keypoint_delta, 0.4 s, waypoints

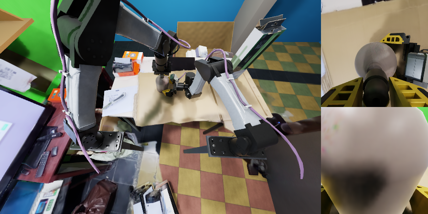R 20 594 445, -97 14 19, 19 1 98, 89. L -1 466 441, 2 96 29, 99 1 -12, 30. Camera 640, -2 91 42, 100 2 0

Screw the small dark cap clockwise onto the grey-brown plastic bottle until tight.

R500500500508500539493500460 L500521505473500502532501495
